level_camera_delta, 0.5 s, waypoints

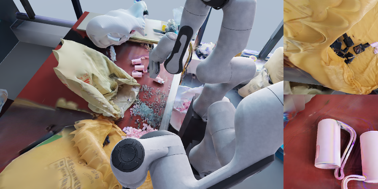R 45 934 791, -40 92 0, 0 0 100, 10. L -27 690 118, 0 100 1, 19 -1 98, 78. Camera 1002, 0 84 54, 100 0 0

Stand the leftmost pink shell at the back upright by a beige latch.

R482500499500496505502 L500500500500500500500
